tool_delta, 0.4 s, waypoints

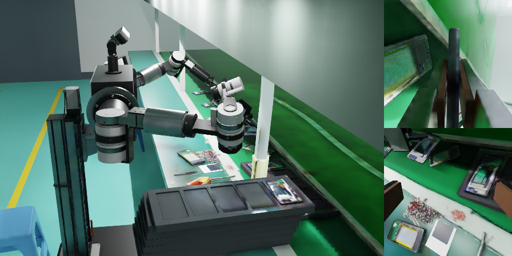R 200 596 1748, 37 60 71, 65 38 -66, 74. L 352 783 2162, 66 42 -62, 25 -91 -34, 8. Camera 878, 0 34 94, 100 0 0

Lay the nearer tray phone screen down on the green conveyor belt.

R500500500 L544415441508489525492
